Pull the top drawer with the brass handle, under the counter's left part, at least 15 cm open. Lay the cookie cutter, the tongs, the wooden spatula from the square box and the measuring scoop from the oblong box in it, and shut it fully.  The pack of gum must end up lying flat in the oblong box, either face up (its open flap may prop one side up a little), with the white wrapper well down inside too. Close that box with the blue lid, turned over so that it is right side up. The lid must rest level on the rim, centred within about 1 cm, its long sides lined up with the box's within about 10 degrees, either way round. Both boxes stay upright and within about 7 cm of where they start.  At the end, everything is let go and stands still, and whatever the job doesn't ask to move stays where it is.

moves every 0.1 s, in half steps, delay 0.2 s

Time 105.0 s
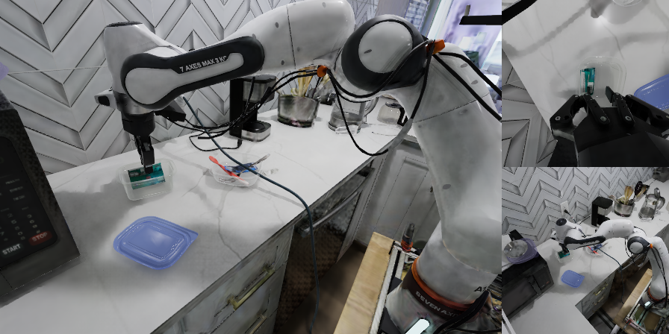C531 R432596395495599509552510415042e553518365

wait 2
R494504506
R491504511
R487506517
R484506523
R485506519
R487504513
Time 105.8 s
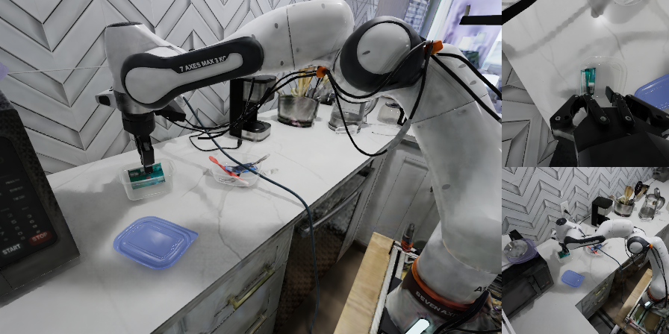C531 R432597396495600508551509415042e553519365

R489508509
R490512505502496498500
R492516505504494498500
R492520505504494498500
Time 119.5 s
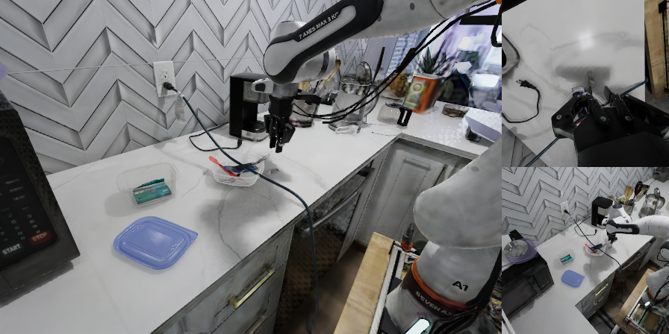C531 R525592425500600499546499411035e593487334

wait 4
R507506511498494506500
R518510523493490510500
R534514536491484515500
R541520547489480519500
R531538538489484515500
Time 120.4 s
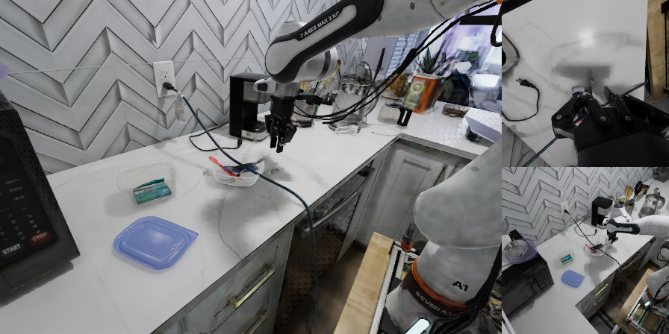C531 R526592426497600498549499413035e593487335

R520556529491486511500
R501572512495492508500
R490580501496494504500
R486574495
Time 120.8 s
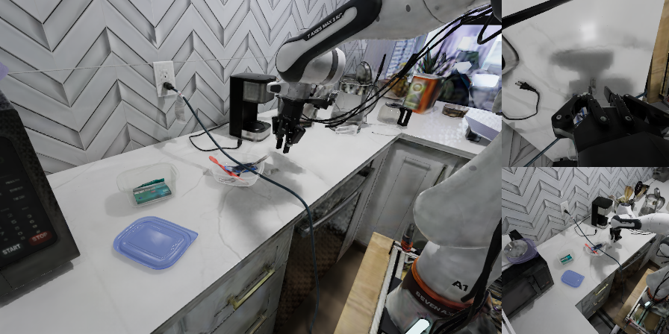C531 R531597431490599493555500417035e594487339

R482568493
R482556493
R484548493
R488538495
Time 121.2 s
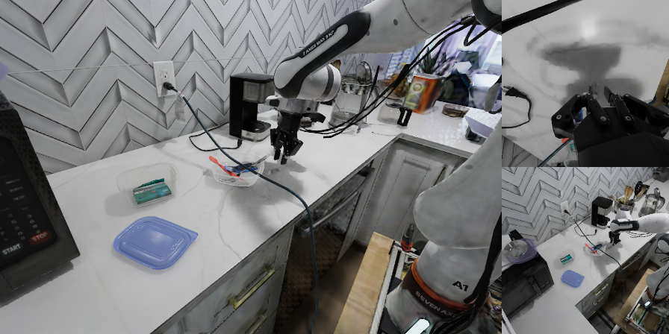C531 R530607430489599491557499418035e593488345

R492532497
R492526499
R494524500
R494518500
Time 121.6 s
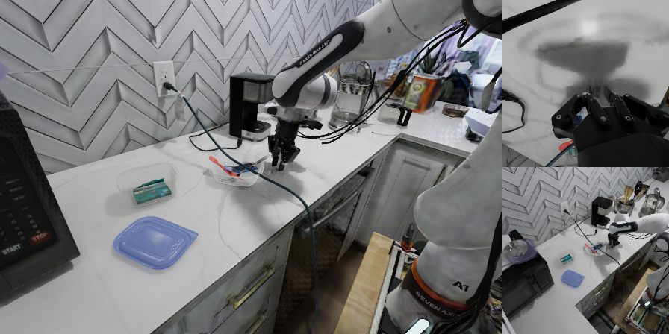C531 R529612429488599491557499418035e592489348

R496514500
R496510500
R496510500
R498510500500500498465
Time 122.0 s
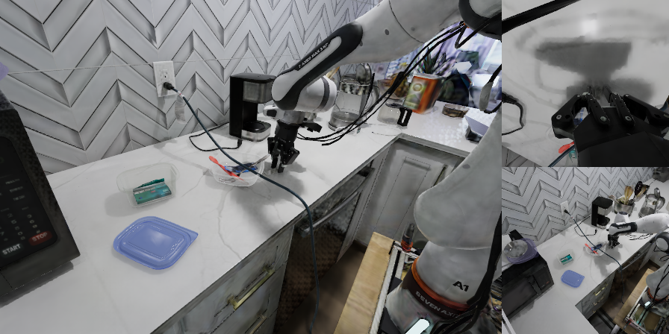C531 R529614429488599491557499418035e592489348

R498510500500500498465
R500508498500502498469
R500500500500500500478
R500500500500500500484
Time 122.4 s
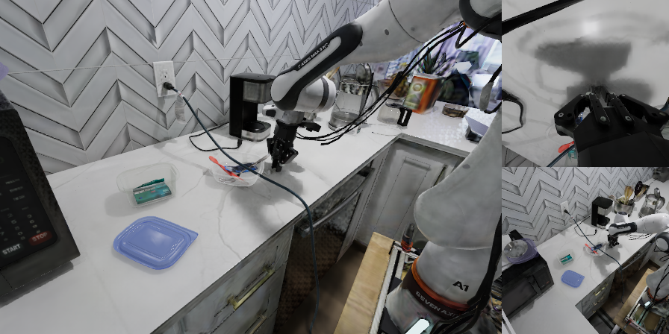C531 R528614430488599492558500418019e592489348

R500500500500500500484
R500500500500500500484
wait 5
R504492500
R510484501
R524478502
R538474503
R540446501
R538422497
R531384490
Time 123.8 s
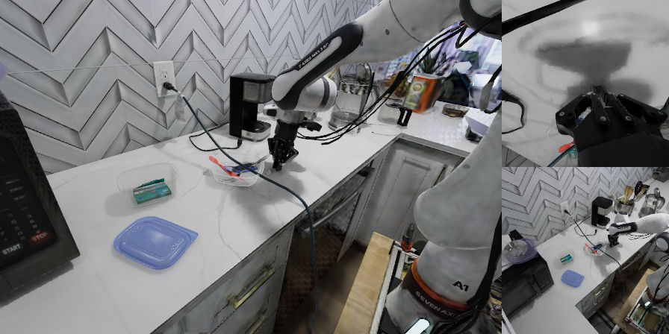C531 R529613430488599492557500418017e592489347

R521356485
R482356471
R449370456
R402410437496502502490
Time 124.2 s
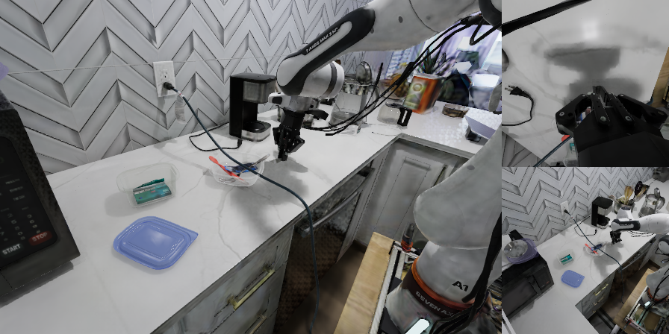C531 R532601431489599493557501418017e594488341

R369446423494504500490
R350468415494506500490
R343478417492506499490
R343482429494506500490
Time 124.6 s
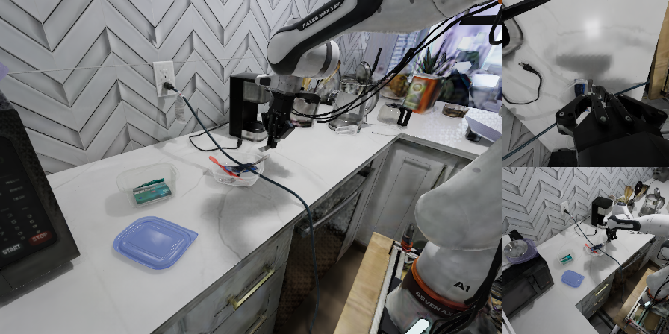C531 R518589424488599495558503419017e593487335

R342484439494506498490
R339486445496506498490
R335488446496508500490
R333488448496508500490
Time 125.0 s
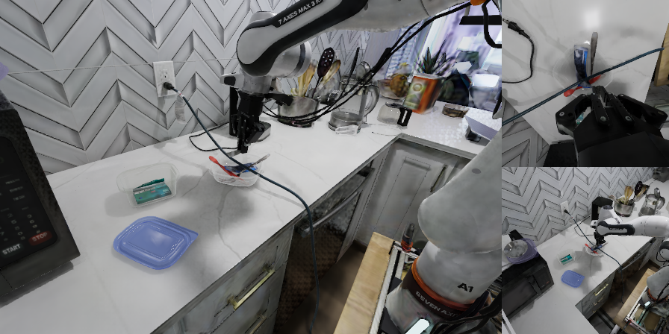C531 R495587410488599494557502418017e589488338

R331488448496508500490
R329488450496508500490
R329488448494508500490
R337490451494508500490
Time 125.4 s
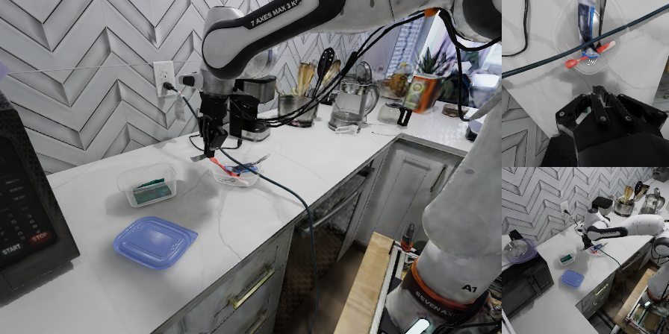C531 R472587399488599495556502417017e582492348

R347492453494506498490
R384514470494506496490
R417534484494506494490
R458556505494506494490
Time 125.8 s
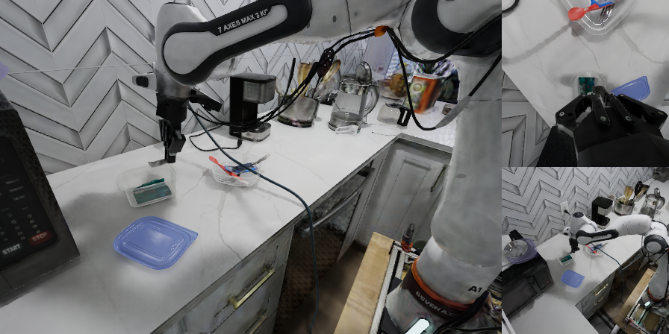C531 R448587389486599495555503416016e571500357

R483566517497506492490
R495562520498506494490
R495556520
R495548516
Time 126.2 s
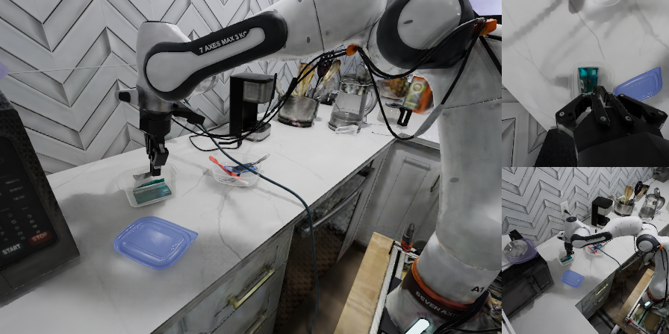C531 R441596387488599492554500416016e563507362

R497548512
R499530510
R501514510
R503500512
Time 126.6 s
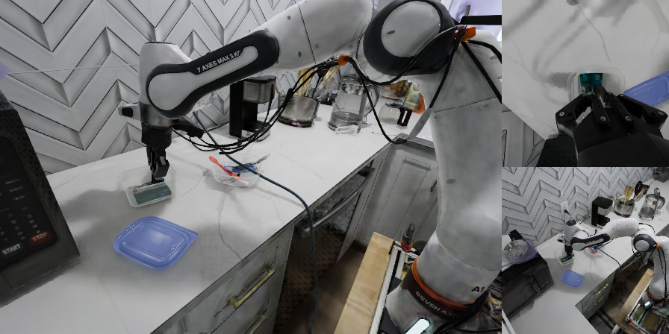C531 R440605387488599491554499416016e561510364

R503492514504504498490
R505492514504504498490
R503490512
R503490508
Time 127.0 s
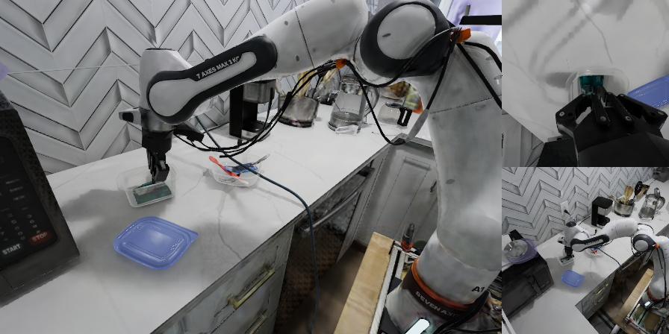C531 R440607388488599491554498416016e560511365

R502490504
R504492500
R504496500
R504498500
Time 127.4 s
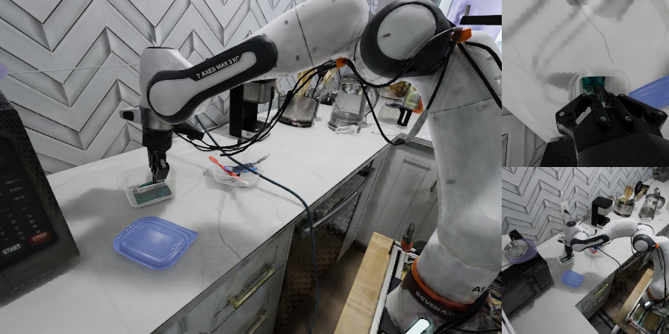C531 R440606389488599492552500415016e560511364

R506502498
R504502498
R504502498
R504502498
R504502498
R504502498
hold
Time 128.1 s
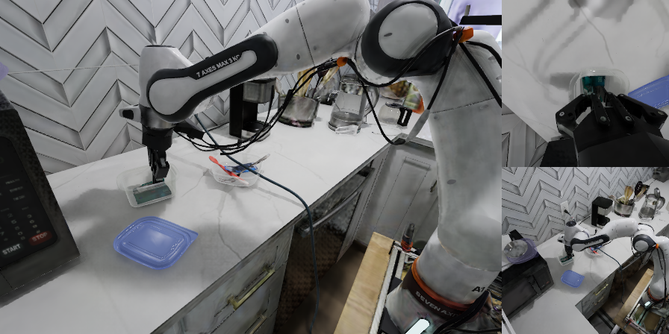C531 R440606389488599493552500415016e560510364

hold
hold
hold
R500500500500500500514
R500500500500500500512
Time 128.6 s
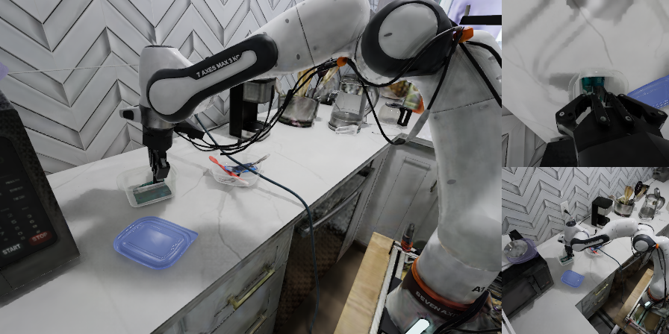C531 R440606389489599492552500415016e560510364

R500500500500500500512
hold
hold
hold
